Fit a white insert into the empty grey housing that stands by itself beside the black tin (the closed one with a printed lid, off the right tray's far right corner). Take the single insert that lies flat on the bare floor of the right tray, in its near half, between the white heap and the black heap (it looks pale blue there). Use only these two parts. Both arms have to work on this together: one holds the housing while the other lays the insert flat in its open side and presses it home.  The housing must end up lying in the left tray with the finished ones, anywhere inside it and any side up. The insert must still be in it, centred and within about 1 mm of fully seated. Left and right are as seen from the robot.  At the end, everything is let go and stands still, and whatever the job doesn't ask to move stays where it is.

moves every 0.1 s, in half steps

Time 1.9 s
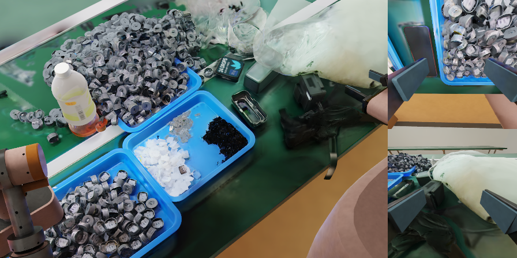C557 R603718431446535576581500558078e701694315 L423720326499600499580501559078e452698272

R485494507497494498500
R467496509492488494500 L504502501
R432482528488476486500 L504502501
R404472540484466481500
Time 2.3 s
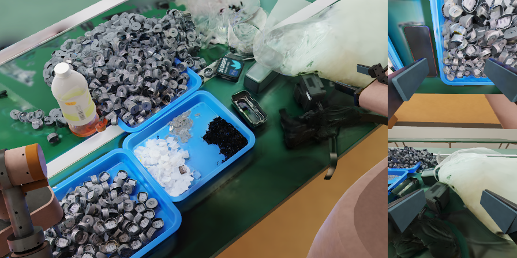C557 R594716435440544566574499568078e699699334 L423720326499600499580501559078e452698272

R387458550484460481500
R382458554480460479500
R376474552484460477500e376516709
R368490549486460478500
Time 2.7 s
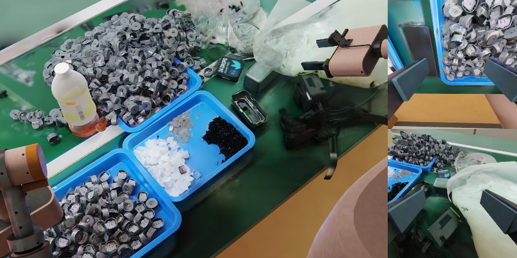C557 R570710446433561542551497586078e682705377 L423720326499600499580501559078e452698272

R368516539488464479493
R368530535492468480493
R370542526492468477492
R370540526492468477493
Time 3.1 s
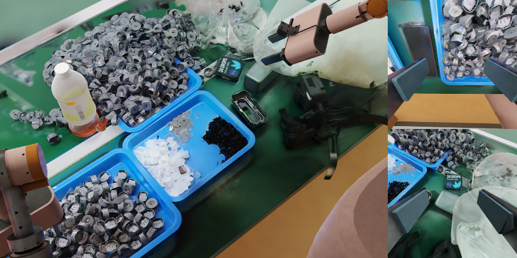C557 R544716454436573522528496596069e654699399 L423720326499600499580501559078e452698272

R370542526490468479492
R370542526490468479494
R376540524493470478493
R383536521493472478494
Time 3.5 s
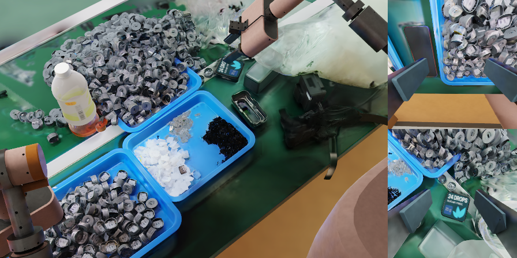C557 R519724460445583505504497600059e627686411 L423720326499600499580501559078e452698272

R418526513493482485500
R448516505494490491500
R477514498496494495500
R492508497
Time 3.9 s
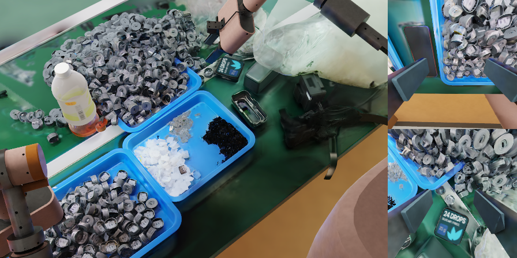C557 R510726462449586498497500600058e613676414 L423720326499600499580501559078e452698272

R501508496
R501506496
R502506494
R502508494
R500506497
hold
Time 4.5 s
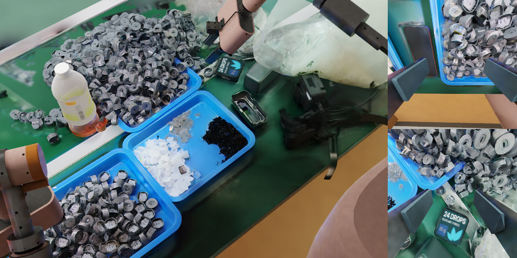C557 R510727462449586498497500600058e613675414 L423720326499600499580501559078e452698272

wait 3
R502510497
R503518495501496498500
R504540491501488498500
R506558487500484500500
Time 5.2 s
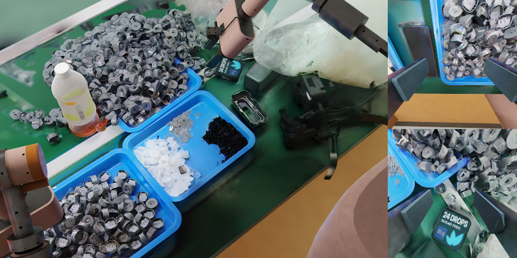C557 R510730461450586497492499600058e613676414 L423720326499600499580501559078e452698272

R506558487500490500480
R504550491498496499480
R501534496498498499484
R498518499500500500489
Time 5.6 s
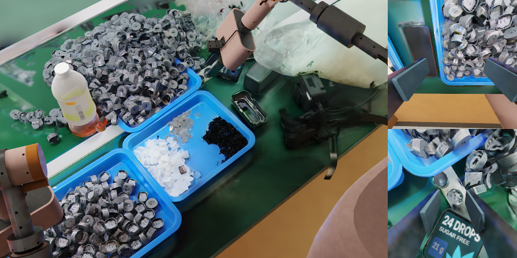C557 R511741460450587494487500599033e612678412 L423720326499600499580501559078e452698272

R500506500e495506489
Re494506491
hold
hold
